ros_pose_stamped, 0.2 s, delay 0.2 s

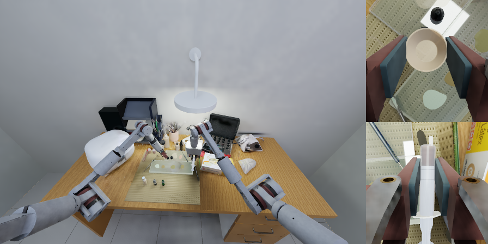R 645 -68 70, 30 -6 -95, -15 -99 1, 13. L 682 129 70, 20 -28 -94, -82 -58 0, 35. Base. Camera 110 0 734, 82 0 -57, -1 -100 -1
right_pose: {position: {x: 0.6450, y: -0.0681, z: 0.0699}, orientation: {x: 0.985, y: -0.076, z: 0.152, w: 0.016}}
right_gripper: {position: 0.0135}
left_pose: {position: {x: 0.6815, y: 0.1292, z: 0.0698}, orientation: {x: 0.874, y: -0.453, z: 0.156, w: 0.081}}
left_gripper: {position: 0.0347}
base: {forward: 0.0000, left: 0.0000, turn_left: 0.000}

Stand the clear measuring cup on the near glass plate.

right_pose: {position: {x: 0.6283, y: -0.0644, z: 0.0695}, orientation: {x: 0.976, y: -0.154, z: 0.151, w: 0.027}}
right_gripper: {position: 0.0072}
left_pose: {position: {x: 0.6617, y: 0.1182, z: 0.0645}, orientation: {x: 0.862, y: -0.476, z: 0.154, w: 0.084}}
left_gripper: {position: 0.0285}
